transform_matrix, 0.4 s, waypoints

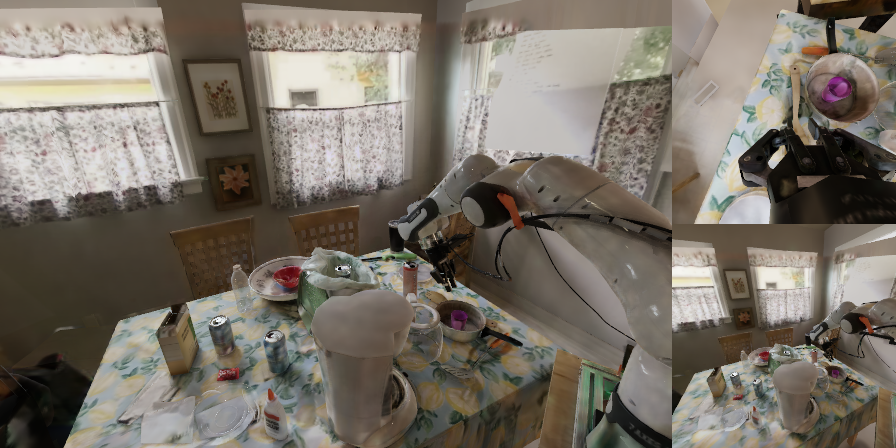R 471 -403 82, -49 7 -87, 13 99 0, 34. Camera 158 552 722, 63 -68 -36, -75 -66 -7
matrix: -0.861 0.130 -0.491 0.471 0.111 0.991 0.068 -0.403 0.496 0.004 -0.868 0.082; gripper: 0.034

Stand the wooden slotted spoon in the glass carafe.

matrix: -0.863 0.126 -0.489 0.465 0.109 0.992 0.065 -0.402 0.493 0.003 -0.870 0.058
